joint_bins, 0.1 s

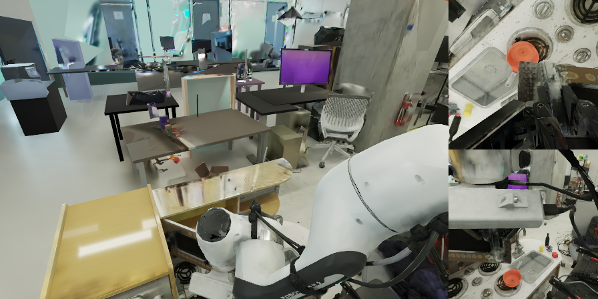R joints 70 10 -31 -133 -28 142 101, 453 288 334, 29 -24 -93, 63 78 -1, 20. Camera 37 474 991, 82 -32 -47, -36 -93 0

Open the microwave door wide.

127 127 128 127 129 129 126 114
